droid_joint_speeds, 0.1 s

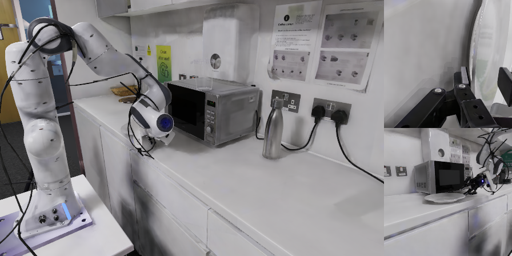R joints -6 -1 -8 -147 76 111 -52, 455 100 36, 23 87 -44, 13 42 90, 36. Camera -81 -937 483, 58 74 -35, 78 -62 0

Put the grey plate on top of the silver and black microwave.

[0.07, 0.03, 0.07, 0.00, 0.12, 0.07, -0.01, 0.59]
